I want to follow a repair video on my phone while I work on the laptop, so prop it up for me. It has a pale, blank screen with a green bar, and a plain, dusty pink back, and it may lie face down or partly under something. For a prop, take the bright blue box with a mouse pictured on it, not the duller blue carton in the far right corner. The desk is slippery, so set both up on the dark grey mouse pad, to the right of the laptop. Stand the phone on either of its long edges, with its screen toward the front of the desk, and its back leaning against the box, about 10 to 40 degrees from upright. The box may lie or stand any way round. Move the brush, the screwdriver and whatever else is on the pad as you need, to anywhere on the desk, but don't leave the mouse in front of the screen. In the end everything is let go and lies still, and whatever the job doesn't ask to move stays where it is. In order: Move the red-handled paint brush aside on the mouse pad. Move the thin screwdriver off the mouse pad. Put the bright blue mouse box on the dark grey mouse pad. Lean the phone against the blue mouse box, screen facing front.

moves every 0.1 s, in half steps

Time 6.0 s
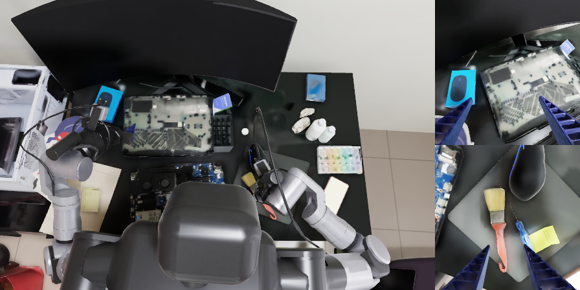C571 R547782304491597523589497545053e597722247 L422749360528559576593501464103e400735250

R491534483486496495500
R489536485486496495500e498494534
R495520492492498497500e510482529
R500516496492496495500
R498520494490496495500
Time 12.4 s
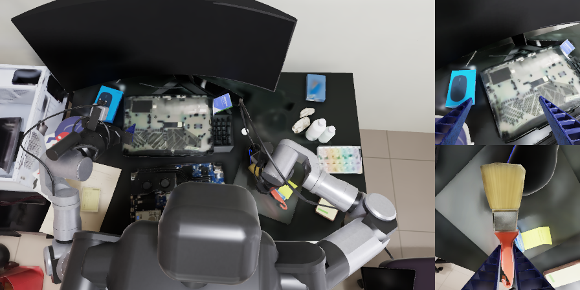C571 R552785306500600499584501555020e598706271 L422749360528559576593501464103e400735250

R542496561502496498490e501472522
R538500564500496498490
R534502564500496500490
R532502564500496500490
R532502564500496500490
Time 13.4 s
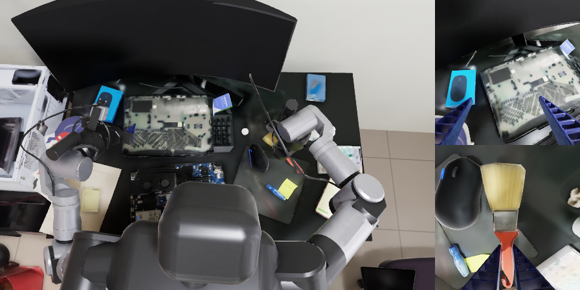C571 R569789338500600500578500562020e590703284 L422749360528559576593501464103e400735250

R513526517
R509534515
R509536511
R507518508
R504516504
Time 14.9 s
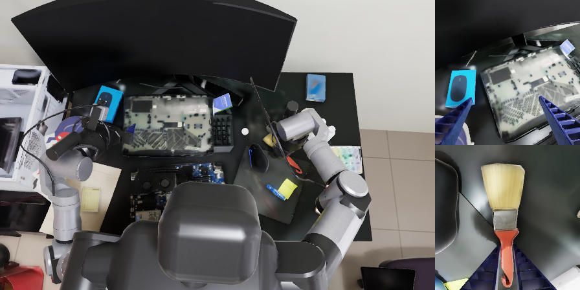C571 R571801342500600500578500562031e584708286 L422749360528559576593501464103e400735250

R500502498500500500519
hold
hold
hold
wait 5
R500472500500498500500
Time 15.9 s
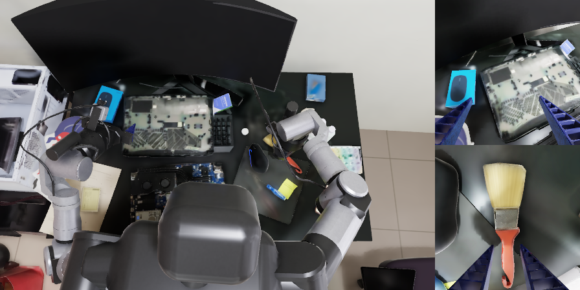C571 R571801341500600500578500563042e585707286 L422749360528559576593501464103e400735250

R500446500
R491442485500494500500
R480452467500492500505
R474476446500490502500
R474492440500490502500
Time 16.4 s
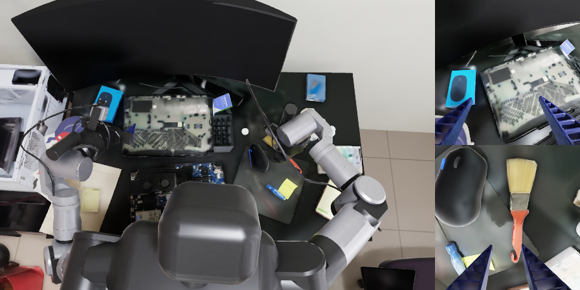C571 R568790334501600500575499566046e593703281 L422749360528559576593501464103e400735250

R474502434498492500500
R474504436498492500500
R474508434500490500500
R476510437500492500500
R481506459
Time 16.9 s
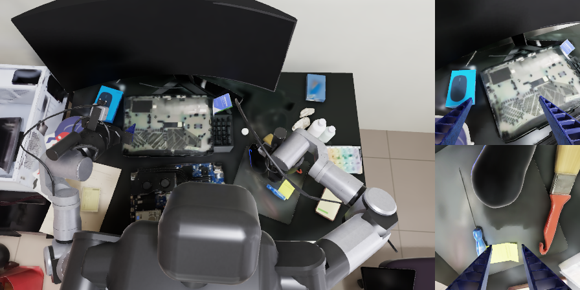C571 R562792319501600500571500571046e598704274 L422749360528559576593501464103e400735250

R486506469500496500500
R488506469500494500500
R486508463498494502500
R493504480e503510486
R493504484500496500500e501512488
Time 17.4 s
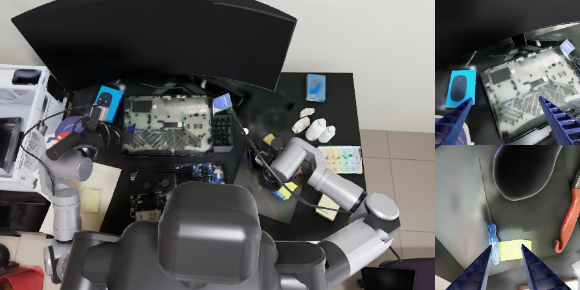C571 R560793312500600500568500573046e600705270 L422749360528559576593501464103e400735250

R491504483
R491504481500496500500
R495504486
R497504488498496500500
R495504488
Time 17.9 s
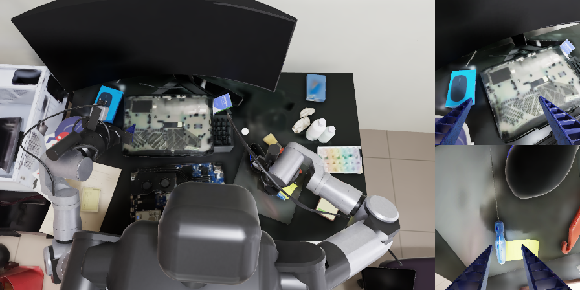C571 R559794309500600500566500575046e600706269 L422749360528559576593501464103e400735250

R495504486500496500500
R495504486
R495502490
R498500496
hold
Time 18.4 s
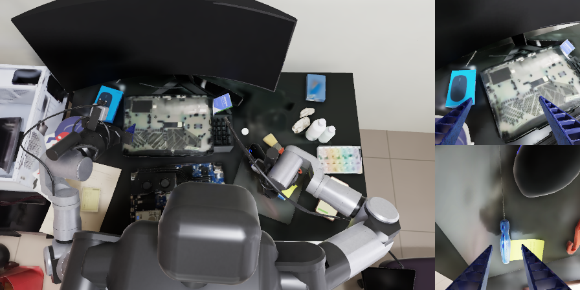C571 R558795307500600500565500576046e600707268 L422749360528559576593501464103e400735250

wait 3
R496506500
R492514501
R492522501
R496524500
R498524500
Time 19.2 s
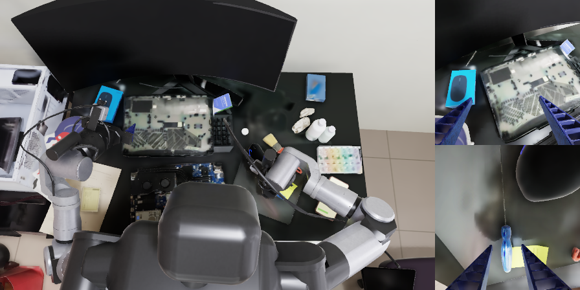C571 R557799307500600500565500576046e599709268 L422749360528559576593501464103e400735250

R500524500
R500516498500500500460
R500506498500500500460
R498502500500500500468
R498500500500500500485
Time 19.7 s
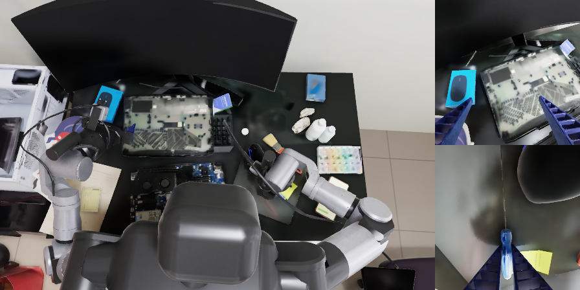C571 R557801307501600500565500576016e598709268 L422749360528559576593501464103e400735250

R498500500500500500485
R498500500500500500485
R498474500
R500446500
R500430506
R500432504
R500460504
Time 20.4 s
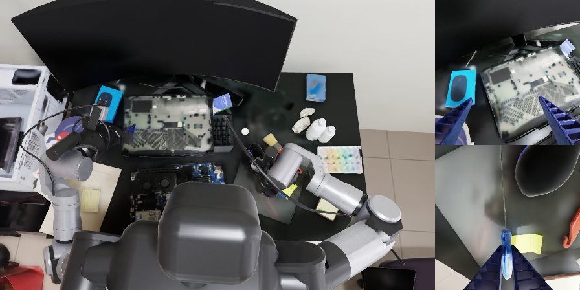C571 R557789307500600500565500576016e601705269 L422749360528559576593501464103e400735250

R500486504
hold
hold
R508498493498510500490
R515498487498520500490
R527500480500530500490
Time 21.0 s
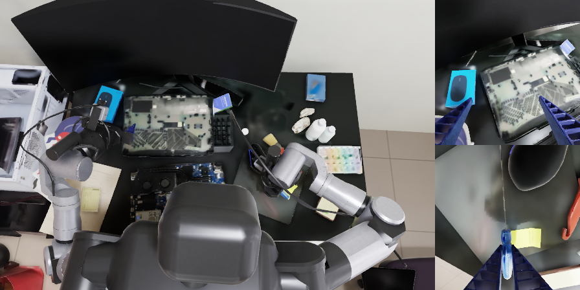C571 R559788306501600500572500569016e602703267 L422749360528559576593501464103e400735250

R529500476500536500490
R531500476500538500490
R529500476500538502490
R531500476500538500490
R531500476500540500490
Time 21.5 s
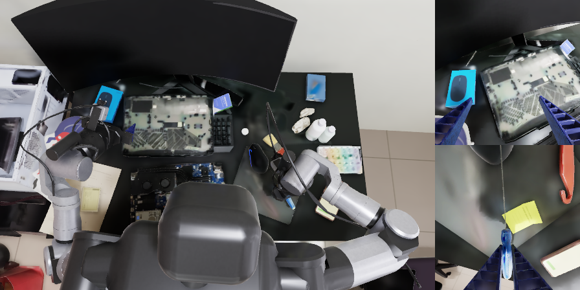C571 R566788299500600499592500539016e607700259 L422749360528559576593501464103e400735250

R531500476500540500490
R532500474500538500490
R531500476500538500490
R531500476500540500490
R531502476500540500490
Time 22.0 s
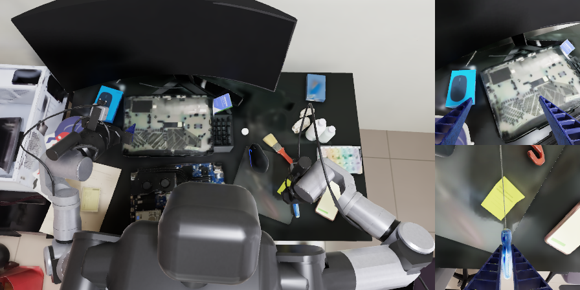C571 R573788294500600499600500508016e611695252 L422749360528559576593501464103e400735250

R530502474500538500490
R530508474500538500490
R531512476500536500490e508490463
R529526478500520500490e502502470
R525534482500506500490
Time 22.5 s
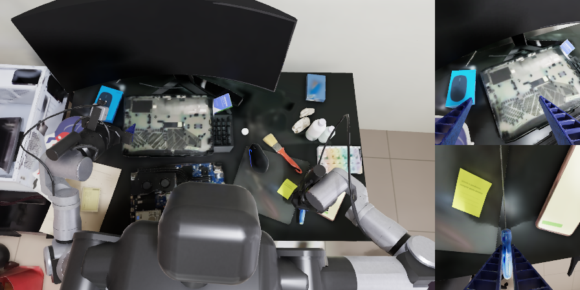C571 R581792288500600500598500478016e613692243 L422749360528559576593501464103e400735250

R519532485
R511518491
R506516496
R504520498
R504520496
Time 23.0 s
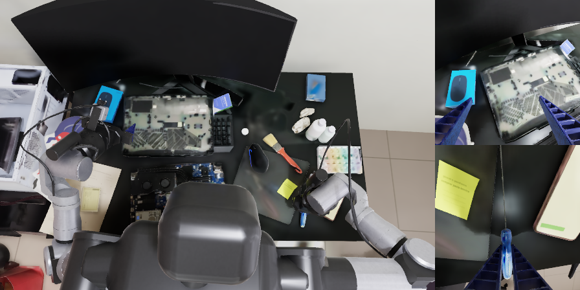C571 R583797286500600499597500477016e613694242 L422749360528559576593501464103e400735250

R504514498
R502512500
R500514500
R500514500
R502514502
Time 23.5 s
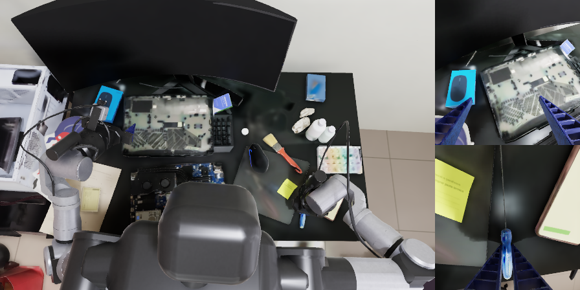C571 R583801285500600499597500477016e612696242 L422749360528559576593501464103e400735250

R502510502
R502504502502500500518
R500502502502500500518
R502500500500500500515
hold
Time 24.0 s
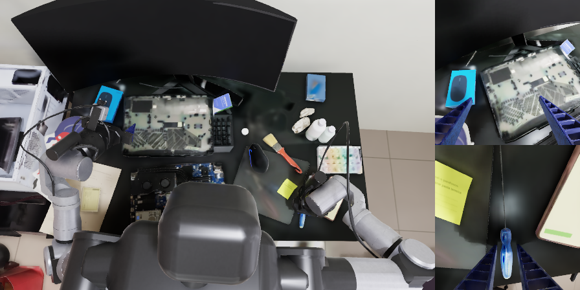C571 R583802285500600500597500477033e612696242 L422749360528559576593501464103e400735250

hold
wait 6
R500474500500504500500 L488510507500498500500
R500450500 L475522512498496502500
R515444509500508498540 L461536519496492502500
R527448514500510500540 L453542523496492502500
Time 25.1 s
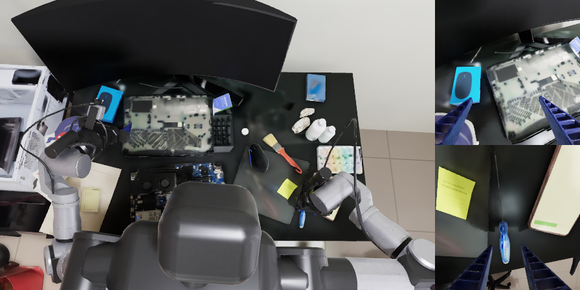C571 R585793287500600499596500473056e614691242 L416754362525560576595502467103e400735251

R544470523500510500540 L449546523496492502500
R554494529502510498538 L449546523496490502500
R556506530500512498526 L448544525496490502500
R556506530500512500511 L450544525496492502500
R558508530500512500500 L450546525496492502500
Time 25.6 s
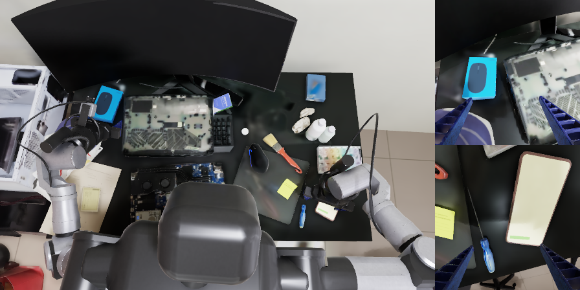C571 R599791294500600499593500464103e614688243 L404765368518563576597503475103e400734254

R558510530500512500500 L449546523496490502500
R550512527500514500500 L452546525496490502500
R544512523500512500500 L456546527496492502500
R525508512500508500500 L473528518496494500500
R519506509500508500500 L481524517496494500500
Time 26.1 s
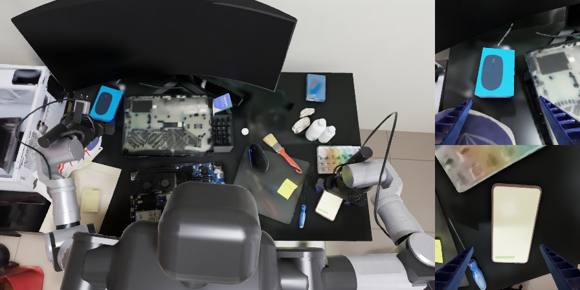C571 R609793299500600500590500457103e613692246 L394774374512565575598504481103e400734259

R514506507500508500500 L481526521
R514506507500506500500 L481528519498496502500
R506504504 L489516511
R506504504500504500500 L497512512498496500500
R510506503500506500500 L497514514498494500500
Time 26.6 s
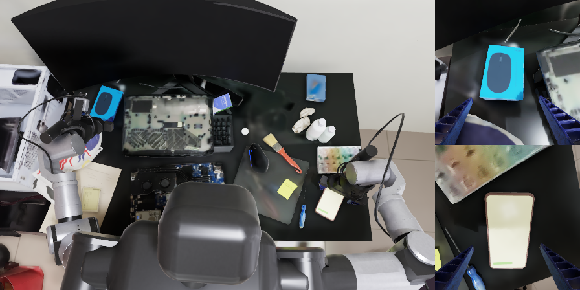C571 R612794301500600500588500452103e612693247 L390780378508567574599505485103e401733264

R510506505500508500500 L499514514
R506504504 L501512508498498500500
L500510506498496502500
L501510508
L503510508498498500500
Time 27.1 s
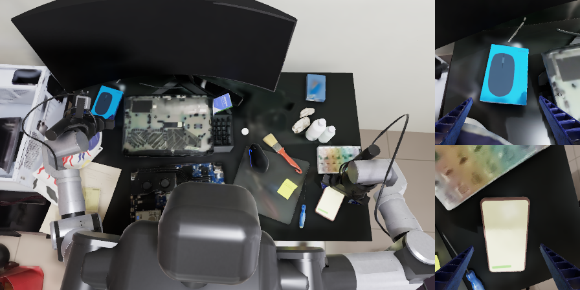C571 R614795302500600500586500450103e612694248 L390782380505567574599506488103e403733266

L501510508498496500500
L503510508
L504508504
L502506500
L502504500
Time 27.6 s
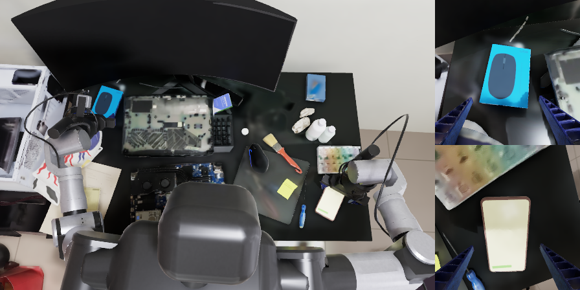C571 R614795301500600500586500450103e612694248 L389783381504568573599506490103e404733268

hold
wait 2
L503510512498500500500
L502518524496500500500
L502528534494500500500
L498536538
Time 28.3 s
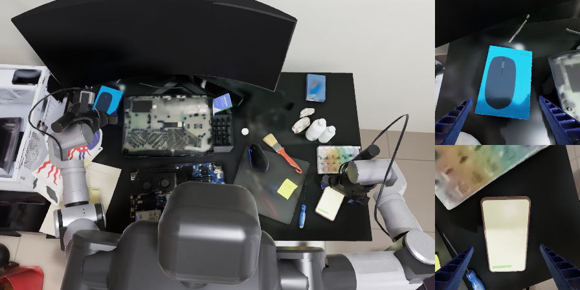C571 R614795301500600500586500450103e612694248 L390787387504569572599506489103e405730275

L500536534
L498532528
L497526520
L497522516
L497520514
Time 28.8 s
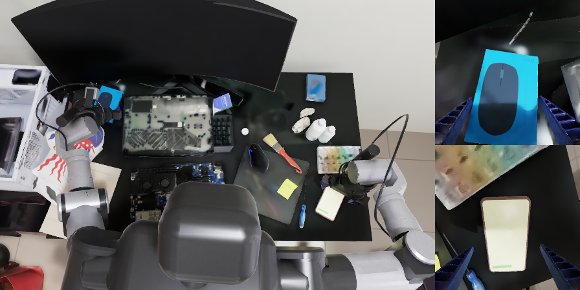C571 R614795301500600500586500450103e612694248 L391794394504570572599506489103e408726284

L497518514
L497510508498498500460
L496504502498498500460
L496500500500500500460
L496500498500500500460
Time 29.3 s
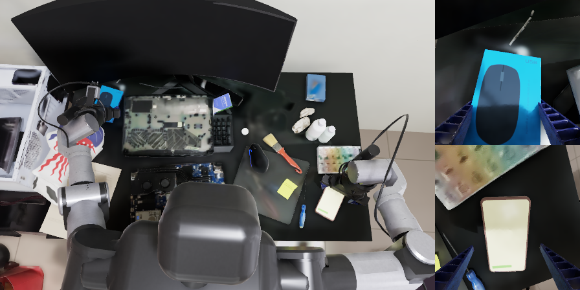C571 R614795301500600500586500450103e612694248 L391796396504570571599505490089e409724287

L496500498500498500460
L496500498500498500460
L498474496
L498448494
L498432496
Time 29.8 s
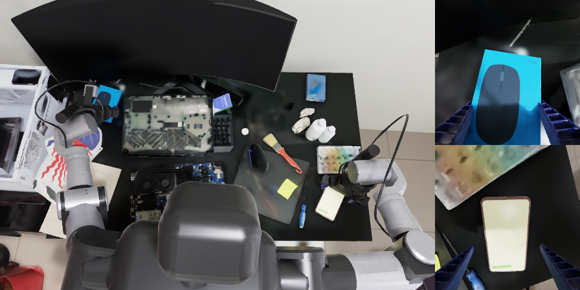C571 R614795301500600500586500450103e612694248 L391790394504571570599505490089e407725285

L496428498
L496454500
L496478504
hold
L498496502
L498496502
L498496502
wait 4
L504492494498502502490
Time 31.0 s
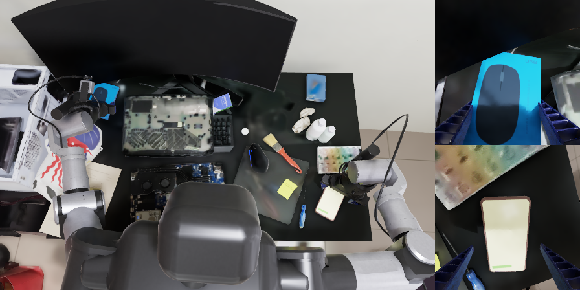C571 R614795301500600500586500450103e612694248 L390783394503570571599505490088e405726282

L509484489494502502490
L519478483492502501490
L527474476490502501490
L532474470488502503490
L536474470490502503490
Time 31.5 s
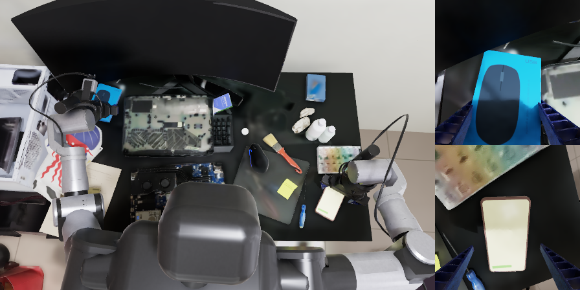C571 R614795301500600500586500450103e612694248 L395777388503576565599505489088e405727280

L546478465490504503490
L552482461488504503490
L557484458492508501490
L557486456496512500490
L559494452498516498490
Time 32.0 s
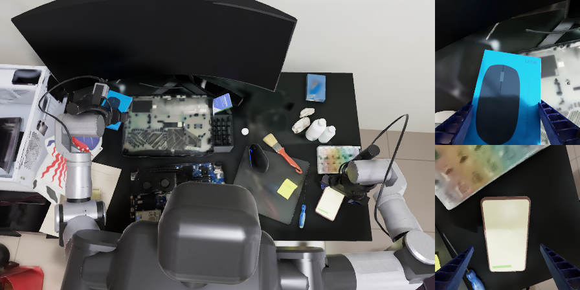C571 R614795301500600500586500450103e612694248 L408772377505581559598506483088e405730275

L561496454500520498490
L561498452500522498490
L561498452502524498490
L557498456502522498490
L557500454500520498490
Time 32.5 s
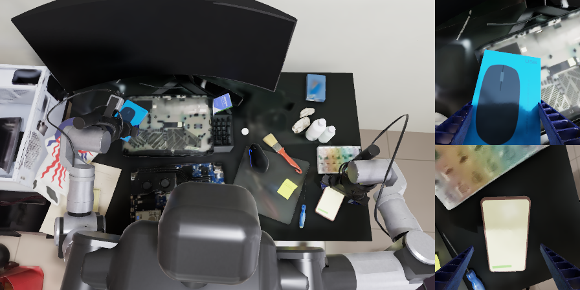C571 R614795301500600500586500450103e612694248 L422771366517580558594505465088e405734266

L561500454500522496490
L559500456500522496490
L560504460502520498490
L566506462502522498490
L566506464502522498490
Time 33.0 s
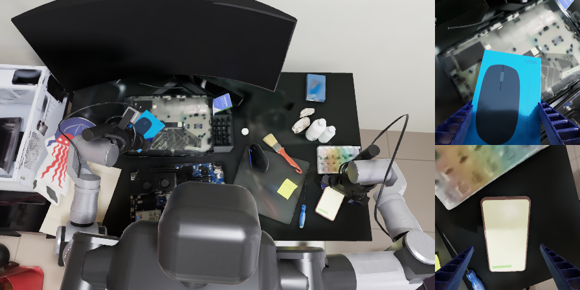C571 R614795301500600500586500450103e612694248 L435771356528579554586503450088e405736260

L564506466502520498490
L568508464500522496490
L566506464500522496490
L564506464502520498490
L568506462502522498490
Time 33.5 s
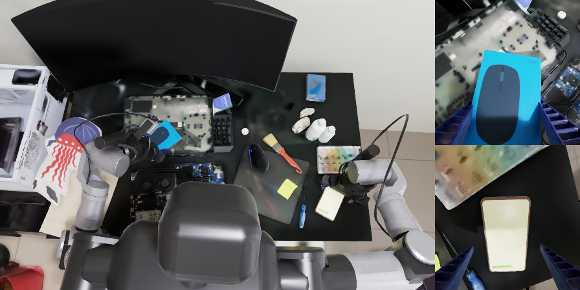C571 R614795301500600500586500450103e612694248 L452773347540578549575503434088e408738256

L564506464502522498490
L564506466502520496490
L568506464500522496490
L566506464500522496490
L566504464502522498490
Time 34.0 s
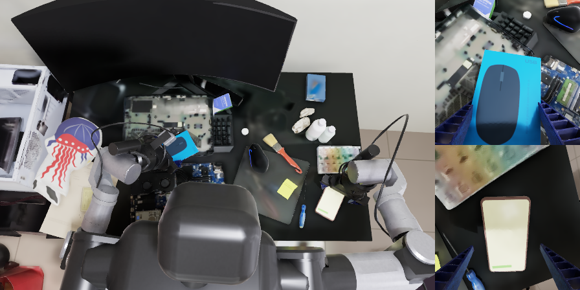C571 R614795301500600500586500450103e612694248 L467774338550576541561503421088e410739254

L570504463502522498490
L566506464502520496490
L564504466502520496490
L566504462500522498490
L566504464500522498490
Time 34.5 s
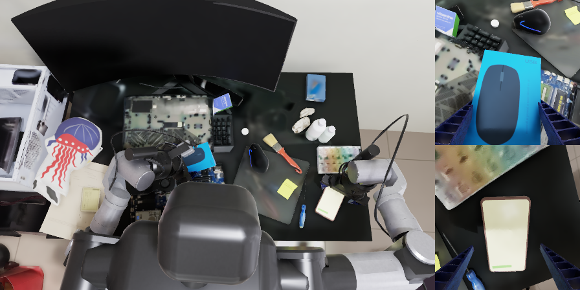C571 R614795301500600500586500450103e612694248 L483775329558575532546503411088e413741254

L566504466502522496490
L566506466502522496490
L564506466500520498490
L566506468500520498490e510500523
L570508467502522498490e508498528
